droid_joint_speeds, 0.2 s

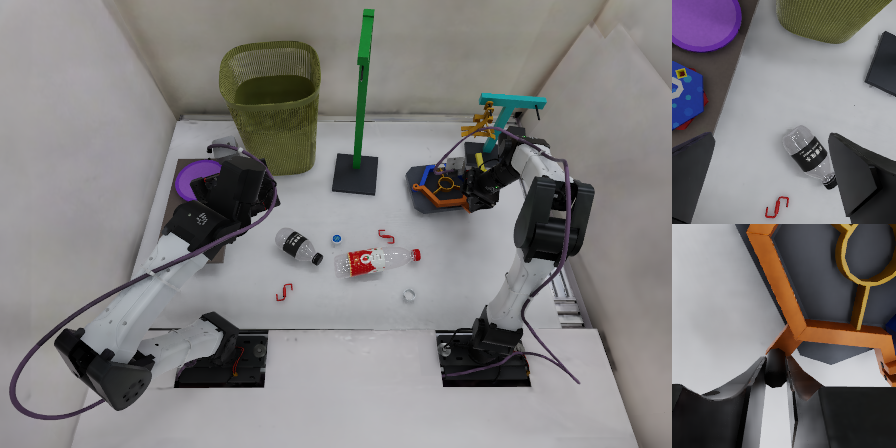R joints -11 112 86 -60 -25 -83, 377 -337 62, 12 40 -91, 96 -29 0, 17. L joints -33 58 65 -48 -37 -36, 271 236 263, 83 18 -53, 29 -95 12, 90. Camera -190 44 943, 50 -1 -87, -1 -100 0

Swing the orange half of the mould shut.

[-0.03, 0.14, 0.20, -0.14, -0.04, -0.20, 1.00, 0.00, 0.00, 0.00, 0.00, 0.00, 0.00, 0.00]
